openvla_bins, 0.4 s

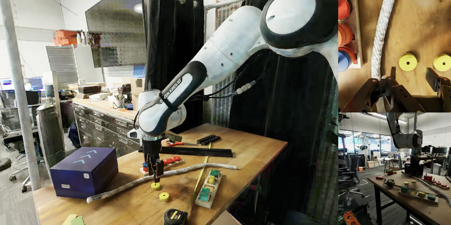R -60 257 712, 4 97 23, 49 18 -85, 49. Camera 471, -5 -97 -25

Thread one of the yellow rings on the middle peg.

128 128 128 128 128 128 157
